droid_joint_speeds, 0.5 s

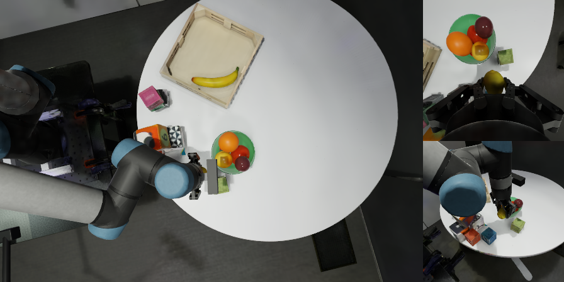R joints -219 -72 116 -141 -86 -28, 515 -228 145, 13 -3 -99, -18 -98 0, 47. Camera 562 -201 990, 2 8 -100, 97 -22 0

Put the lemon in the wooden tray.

[0.00, 0.00, 0.00, 0.00, 0.00, 0.00, 0.92]
